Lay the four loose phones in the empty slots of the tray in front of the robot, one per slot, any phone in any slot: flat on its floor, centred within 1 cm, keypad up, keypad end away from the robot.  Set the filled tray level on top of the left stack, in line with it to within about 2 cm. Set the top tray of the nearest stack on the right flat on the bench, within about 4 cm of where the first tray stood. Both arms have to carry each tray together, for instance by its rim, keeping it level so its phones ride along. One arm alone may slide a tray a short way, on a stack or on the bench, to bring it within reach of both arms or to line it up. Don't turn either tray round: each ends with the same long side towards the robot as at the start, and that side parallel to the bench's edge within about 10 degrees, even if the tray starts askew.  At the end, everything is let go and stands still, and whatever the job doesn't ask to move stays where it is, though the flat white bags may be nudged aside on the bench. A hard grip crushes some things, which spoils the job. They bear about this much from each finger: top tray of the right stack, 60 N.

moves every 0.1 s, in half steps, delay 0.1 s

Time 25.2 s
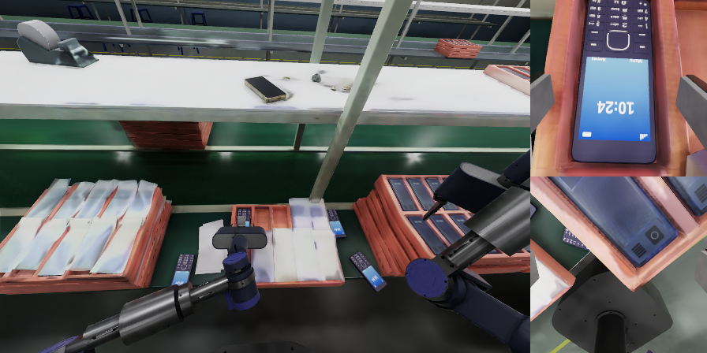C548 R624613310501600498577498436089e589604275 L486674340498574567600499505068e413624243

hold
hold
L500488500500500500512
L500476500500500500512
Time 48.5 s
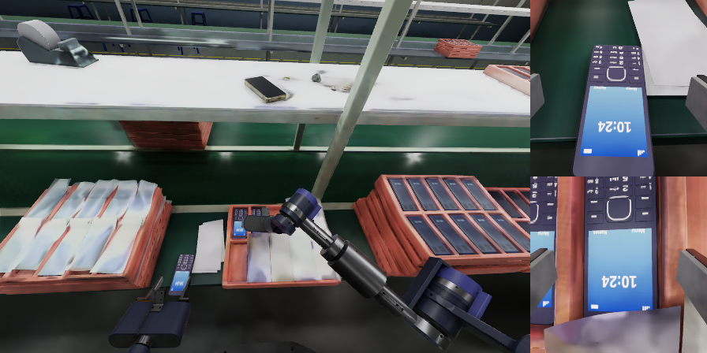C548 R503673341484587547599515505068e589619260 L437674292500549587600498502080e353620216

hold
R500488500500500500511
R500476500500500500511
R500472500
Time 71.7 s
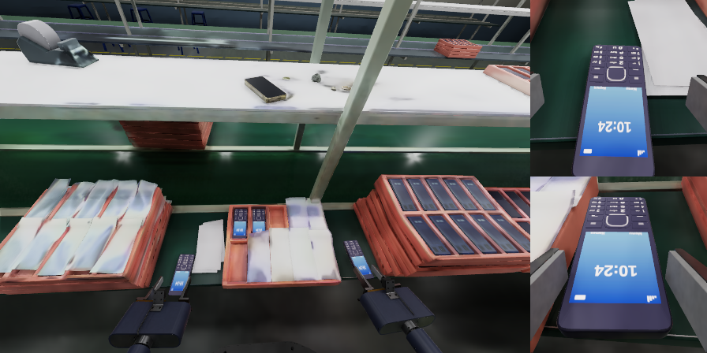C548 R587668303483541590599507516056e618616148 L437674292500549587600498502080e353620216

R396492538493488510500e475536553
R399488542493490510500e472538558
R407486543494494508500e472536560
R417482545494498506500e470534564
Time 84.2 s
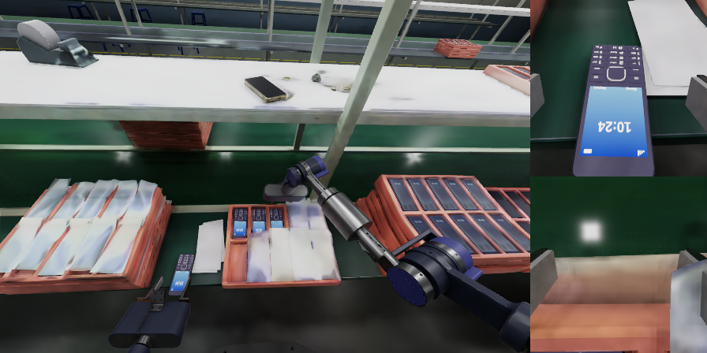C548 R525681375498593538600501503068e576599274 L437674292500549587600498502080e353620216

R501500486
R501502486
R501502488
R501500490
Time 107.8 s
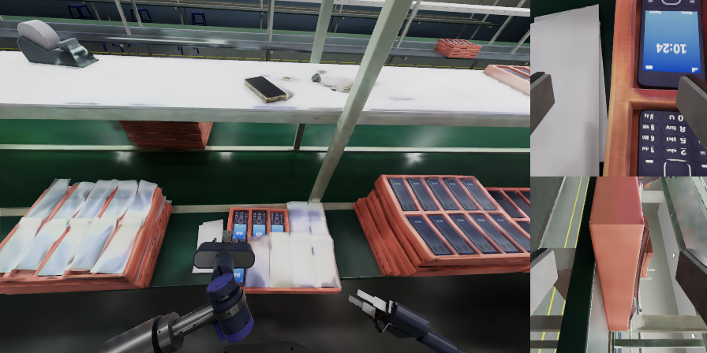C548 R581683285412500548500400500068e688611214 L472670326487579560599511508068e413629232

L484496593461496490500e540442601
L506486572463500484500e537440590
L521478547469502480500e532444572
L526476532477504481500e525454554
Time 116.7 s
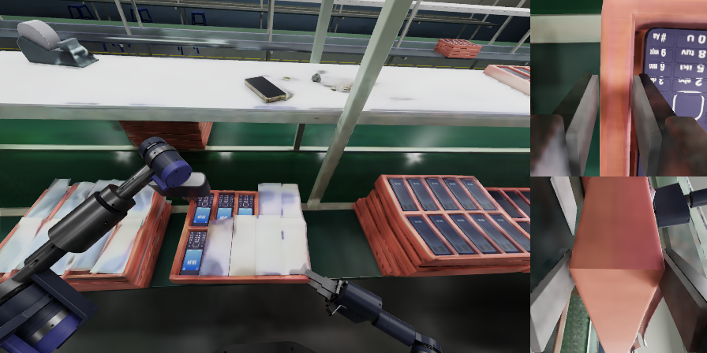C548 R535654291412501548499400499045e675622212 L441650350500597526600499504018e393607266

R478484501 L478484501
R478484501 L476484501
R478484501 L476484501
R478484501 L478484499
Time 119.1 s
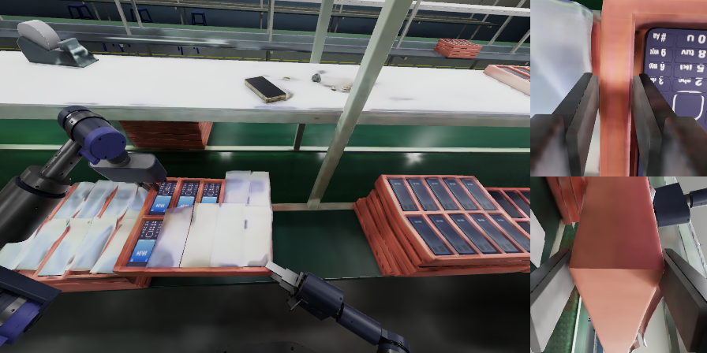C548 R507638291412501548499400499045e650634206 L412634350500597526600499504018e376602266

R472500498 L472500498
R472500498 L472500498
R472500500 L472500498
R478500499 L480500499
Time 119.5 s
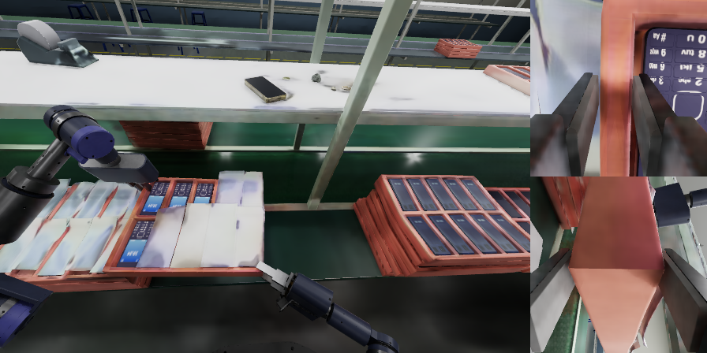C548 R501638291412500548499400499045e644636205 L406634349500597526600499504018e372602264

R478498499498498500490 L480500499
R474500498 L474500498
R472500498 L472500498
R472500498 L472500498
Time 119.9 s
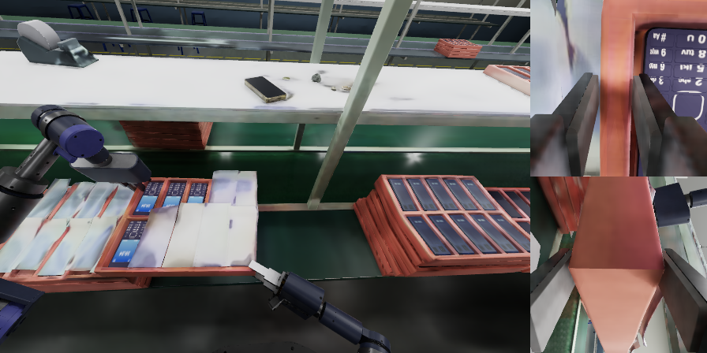C548 R495638291412501548499400500045e638637205 L400634349500597526600499504018e368602263

R472500500 L472500498
R472500498 L472500496
R472500498 L472500498
R478500499 L480500499
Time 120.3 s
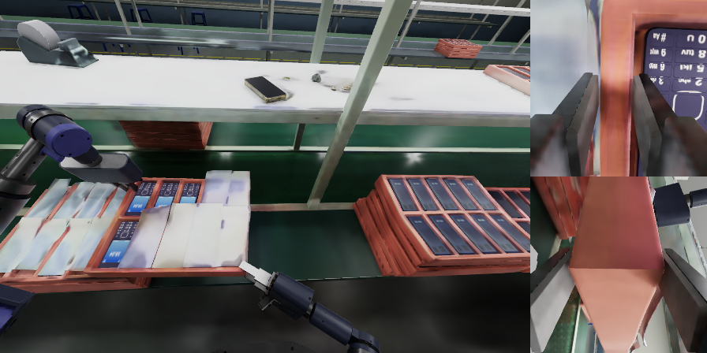C548 R489638291412501548499400500045e632638205 L394634349500597526600499505018e365602261

R478500499 L480500499
R474500498 L474500498
R472500498 L472500498
R472500498 L472500498
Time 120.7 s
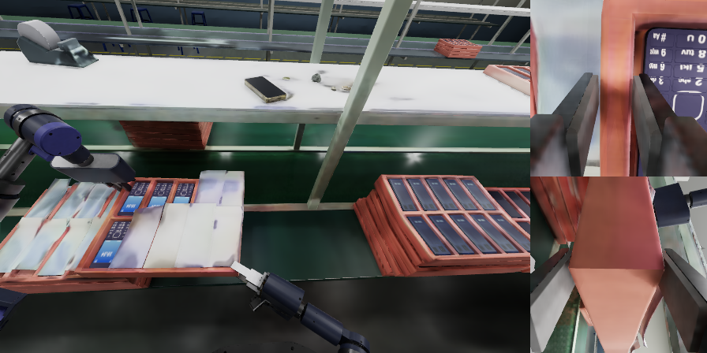C548 R484638290412501548499400500045e627638205 L389634348500597526600499504018e362602259

R472500498 L472500498
R472500498 L472500498500500502490
R472500498 L472500498
R478498499 L480500499
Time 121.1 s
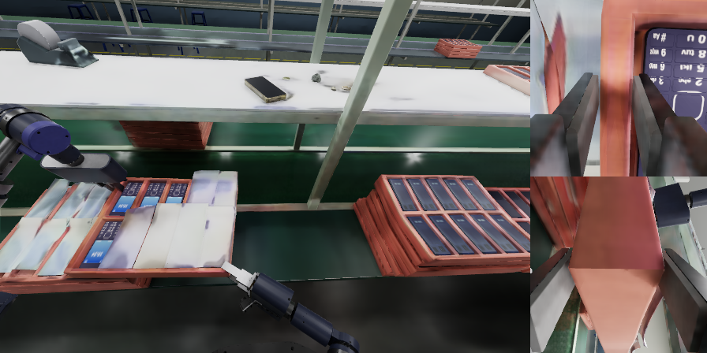C548 R478638290412501547499400500045e621639204 L383634348499597525600500504018e359601258

R478498499 L480500499
R474500498 L474500498
R470500498 L472500498
R470498498 L472500498
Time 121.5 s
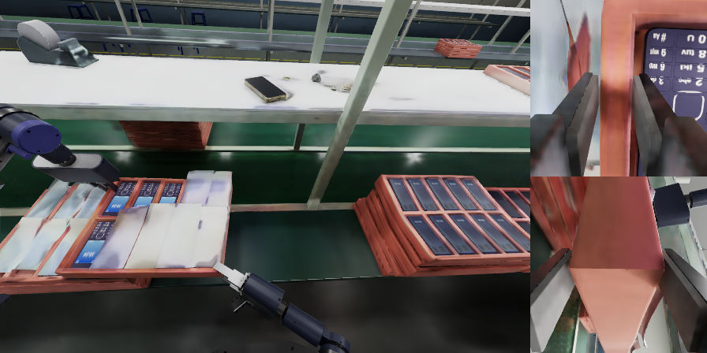C548 R473638290412501547499400500045e616639204 L378634348499597525600500504018e356601257

R472500498 L472500498
R472500498 L472500496
R472500498 L472500496
R478498499 L480500499
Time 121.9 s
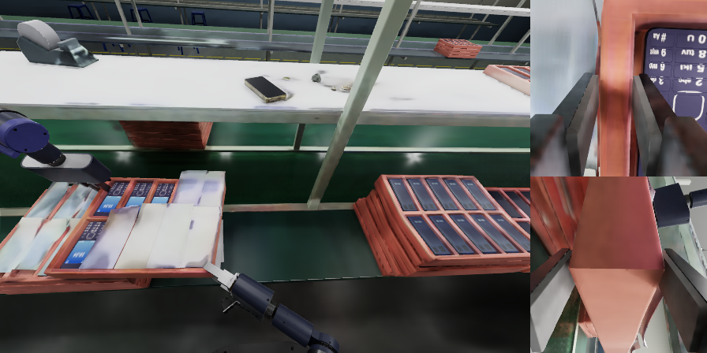C548 R467638289412501547499400500045e610638204 L372634347499597525600500505018e353600255

R478498499 L480500499
R474500498 L474500498
R472500498 L472500498
R472500498 L472500498e494502494
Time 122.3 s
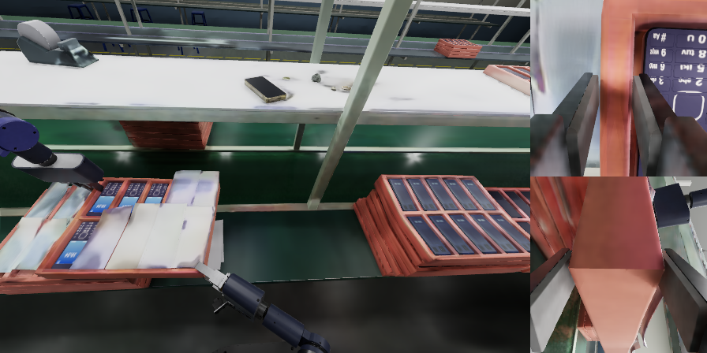C548 R462638289412501547499400500045e605638204 L367634347499597525600500505018e350599253

R470498498 L472500498e494502492
R470498498 L472500498
R472500498500498500490 L472500498
R480498499 L480500497
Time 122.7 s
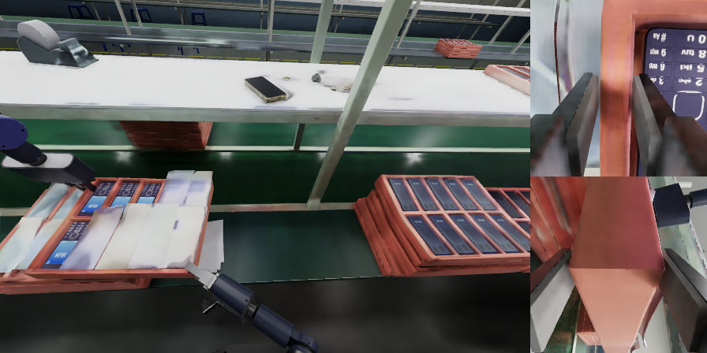C548 R456638289412501547499400500045e600637204 L361634347499597525600500505018e349599252

R480498501 L480500497
R474500498 L474500498
R470500498 L472500498
R470500498 L472500498
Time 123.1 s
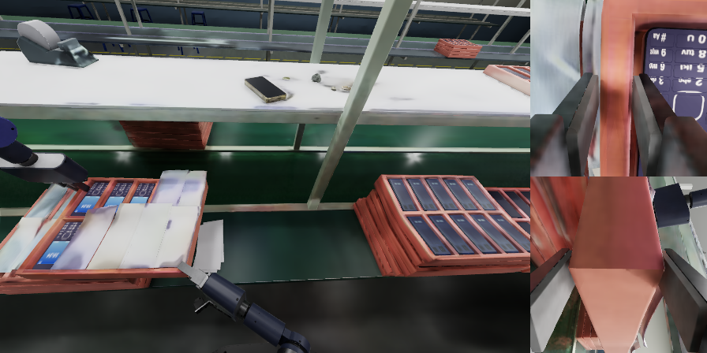C548 R452638289412501547499400500045e596636205 L356635347499597525600500505018e347598251

R472498498 L472500498
R472498498 L474500498
R472500498 L474500498500500500490
R478500499 L480500497
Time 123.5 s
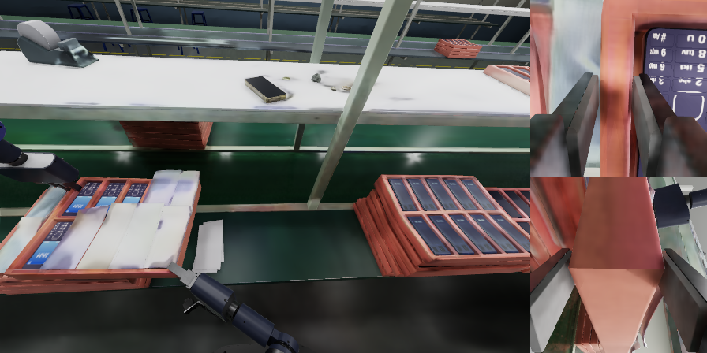C548 R445638289412501547499400500045e590634206 L350634346499597525600500505018e344597250

R478498499 L480500499
R474500498 L474500498
R472498498 L472500498
R472500498 L474500498
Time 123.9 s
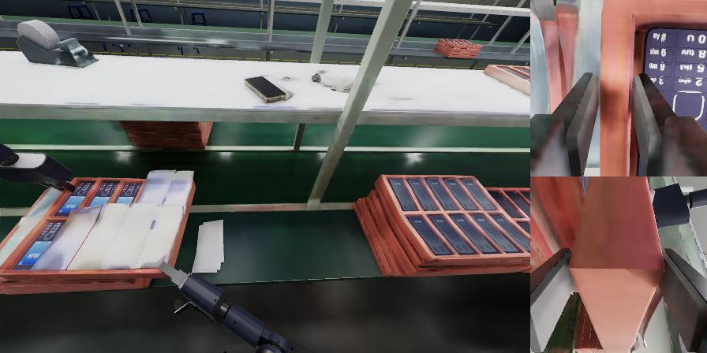C548 R440638289412501547499400500045e585633206 L345635346499597525600500505018e342596249

R472498498 L472500498
R472498498 L472500498
R470500498 L474500496
R478500499e487494513 L480500499
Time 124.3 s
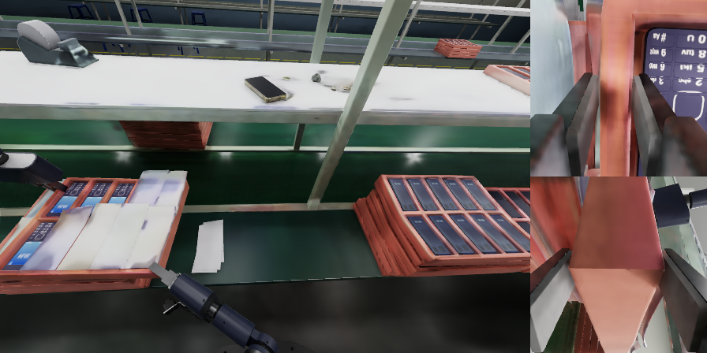C548 R434638288412501547499400500045e580631207 L339635346499597525600500505018e340594248

R478498499e487494515 L480500499
R474498498 L474500498
R472498498 L472500498
R472500498 L474498496
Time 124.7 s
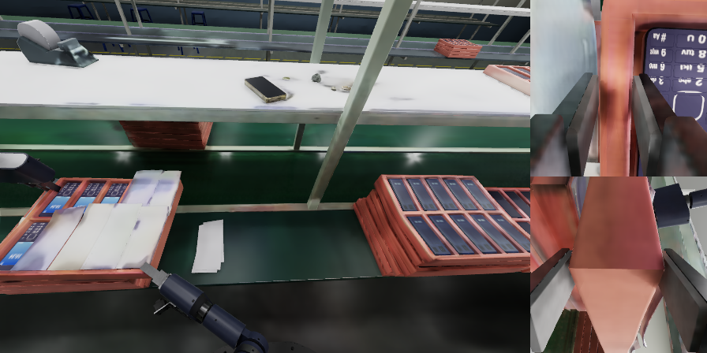C548 R429638288412501547499400500045e575629209 L333635346499597525600500505018e338593247

R474498498 L474498496
R476498499 L476500499
R478498499 L480500499
R480498499 L482500499
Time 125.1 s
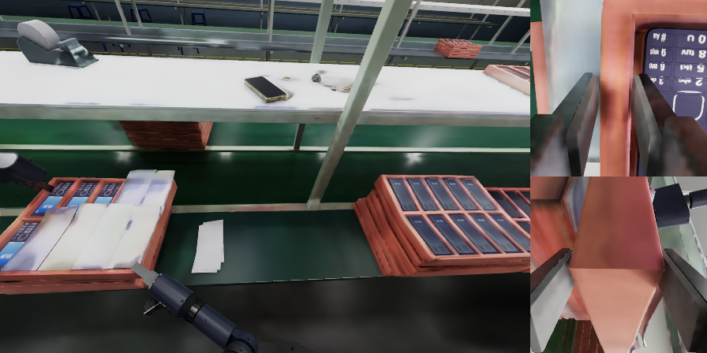C548 R424638288412501547499400500045e571627211 L328635345499597525600500505018e337592246

R484500499 L484500499
R486502499 L486502499
R486504499 L488504499
R488506499 L490506499
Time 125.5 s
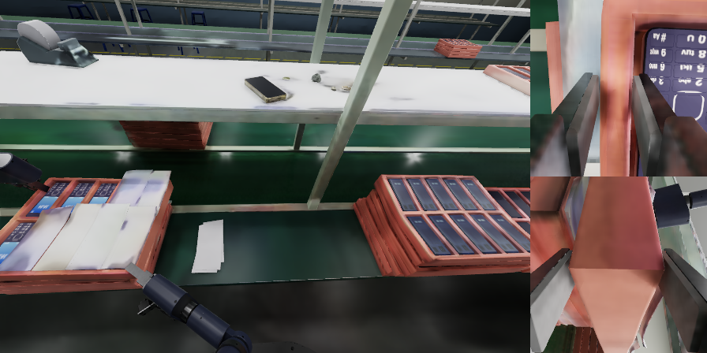C548 R421639288412501547499400500045e569625214 L325635345499597525600500505018e336591246

R490506499 L490506497
R490504499 L490504497
R490502499 L492504500
R492502500 L494504500
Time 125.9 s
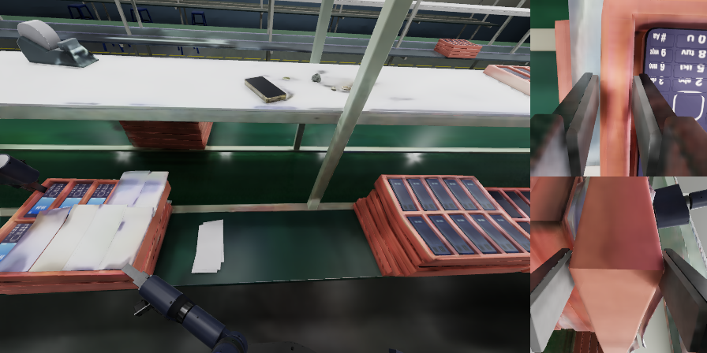C548 R419640288412501547499400499045e569625218 L323636345499597526600500505018e335591245

R494502500 L494502500
R494504500 L494502500
R494502500 L496502500
R496502500 L498504498
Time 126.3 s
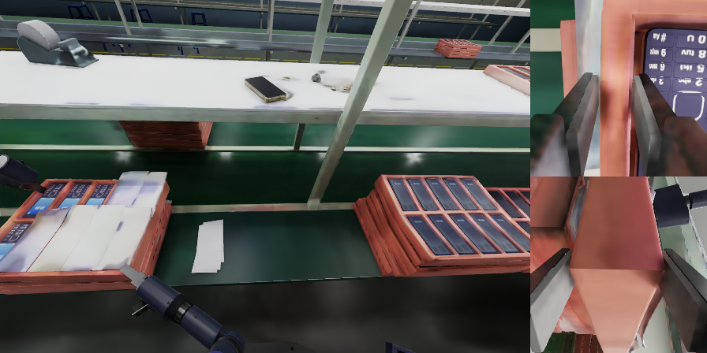C548 R417640288412501547499400499045e568624220 L321637345499597526600500505018e335591245

R498504500 L498504498
R498504500 L498504500
R498504500 L500506500
R498504500 L500506498
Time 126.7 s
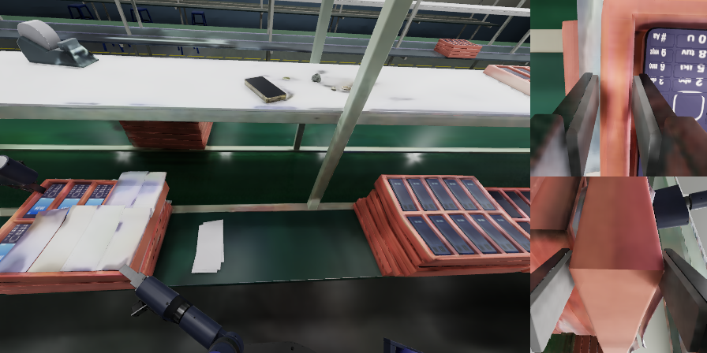C548 R417641288412501547498400499045e568624222 L321637345499597526600500505018e335591245

R498504500 L498504498
R498504500 L498504498
R498504500 L498506498
R498506500e503500518 L498506498
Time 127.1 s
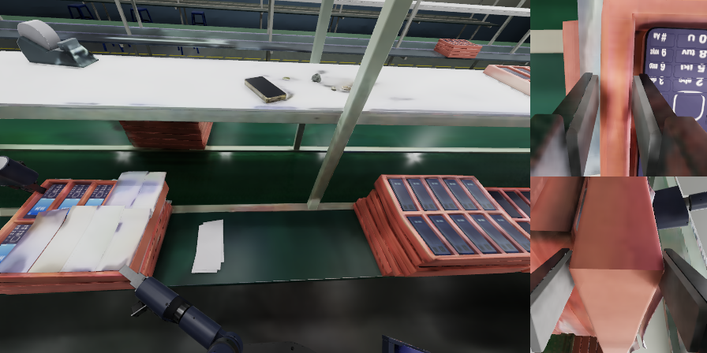C548 R416642288411501547498400498045e568624223 L321638345499597526600500505018e335591244

R498506500e503500518 L498504498
R498504502 L498504498
L498504500
hold
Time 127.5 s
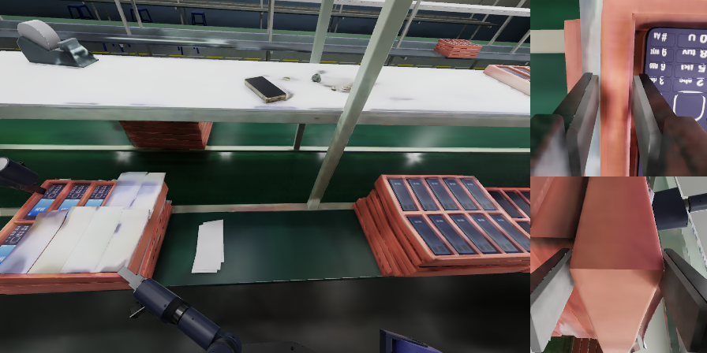C548 R416642287411500546498400497044e567623225 L320639345499597526600500504018e335591244

hold
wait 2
R500502500498498502522
R500502500498498502522
R500500500504500498509
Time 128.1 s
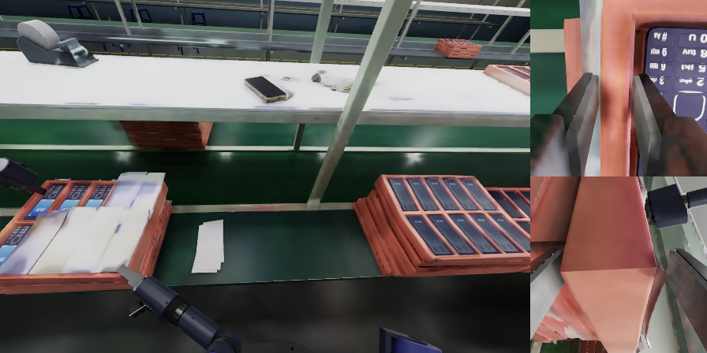C548 R415642287411500546501400501061e567623226 L320639345499597526600500504018e335591244

hold
hold
hold
L494498500
L486496499
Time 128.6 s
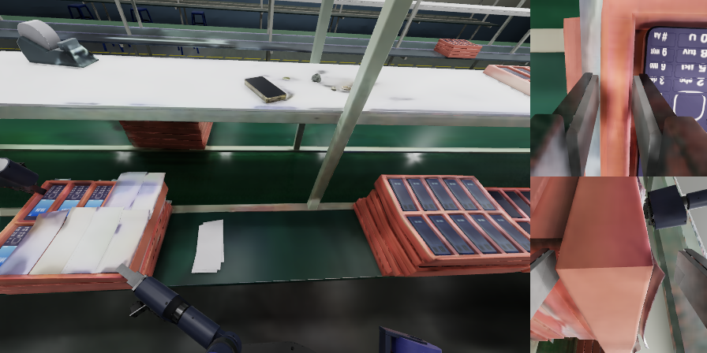C548 R415642287411500546500400500066e568623226 L320639345499597526600500504018e335591244

L486498499
L488498499
L488500499
L488500499
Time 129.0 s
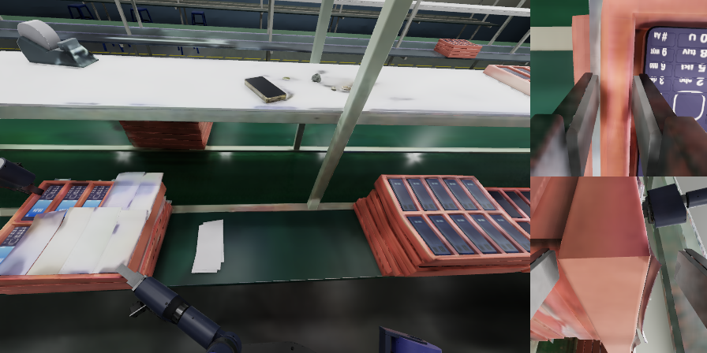C548 R415642287411500546500400500066e568623226 L318639345499597525600499505018e334591244

L488500499
L490500499
L490500499
L490500499
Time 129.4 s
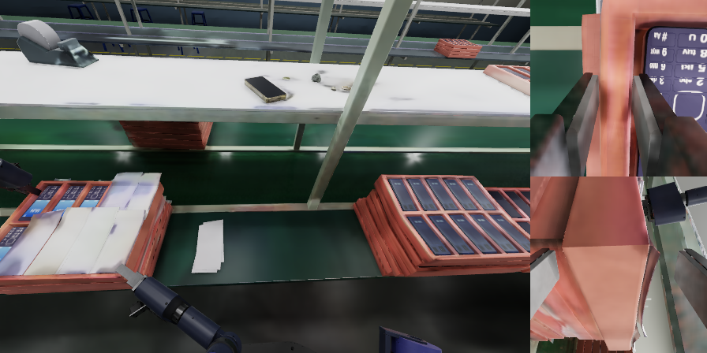C548 R415642287411500546500400500066e568623226 L316639344500597525600499505018e334590244

L492500500
L492500500
Re503500510 L492500500
Re505500512 L492500500
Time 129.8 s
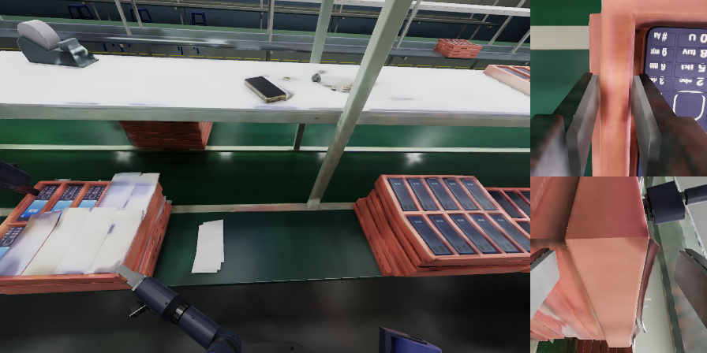C548 R415642287411500546500400500066e568623227 L315639344500597525600499505018e333590244

L494500500
L494500500
L494500500
L494500502
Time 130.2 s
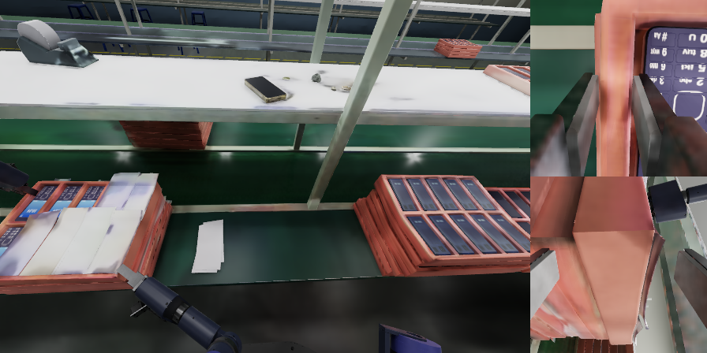C548 R416643287411500546500400500066e568623228 L314639344500597525600499505018e333589244

L492500502
L492500500
L494500500
L494500500
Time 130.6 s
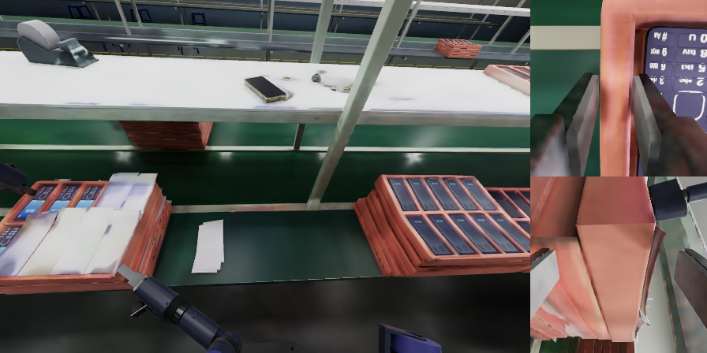C548 R416643287411501546500400500066e568623228 L313639344500597525600499505018e333589244

L496500500
hold
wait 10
L498500500500500500514
L498498502500500500512
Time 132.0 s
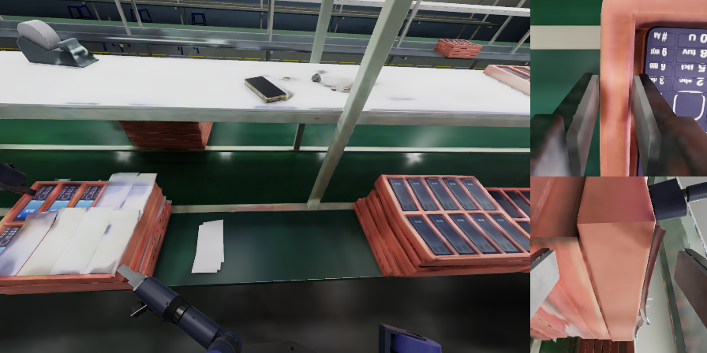C548 R416643287411501546500400500066e568623228 L313639344500597525600499505018e333589244

L498500500
L500500500
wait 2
L500488500
L500476500
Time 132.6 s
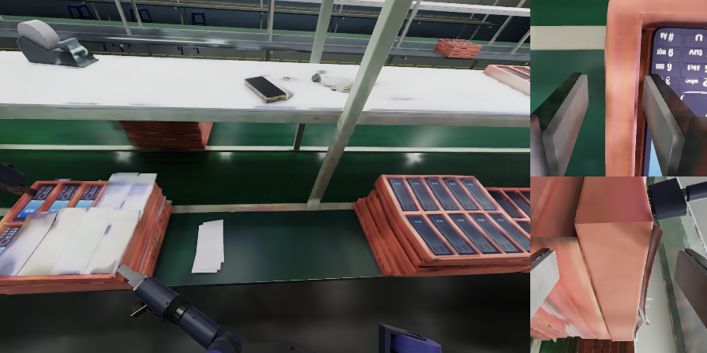C548 R416643287411501546500400500066e568623228 L312639344499597525600499505030e333589244

L500472500
L500484500
L498482500502500500517
L500476500500500500517
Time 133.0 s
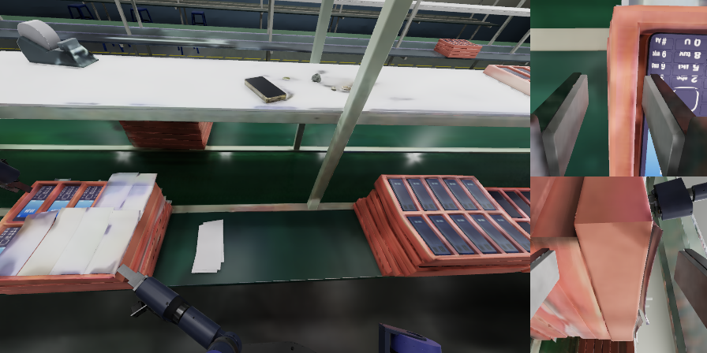C548 R416643287411501546500400500066e568623228 L311635344499597526600500505030e332587245

L500472502
L500472502
L500480500
L500480500500500500517
